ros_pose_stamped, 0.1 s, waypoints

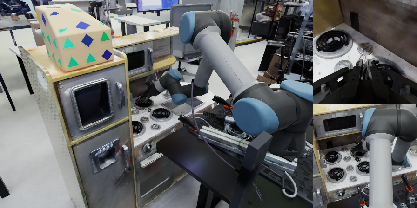R 759 81 55, 59 47 -66, 65 -76 4, 11. Camera -151 709 703, 65 -55 -52, -64 -77 0
pose: {position: {x: 0.7587, y: 0.0808, z: 0.0549}, orientation: {x: -0.851, y: -0.325, z: -0.393, w: 0.126}}
gripper: {position: 0.0111}

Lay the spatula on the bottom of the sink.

pose: {position: {x: 0.7575, y: 0.0813, z: 0.0521}, orientation: {x: -0.851, y: -0.326, z: -0.392, w: 0.127}}
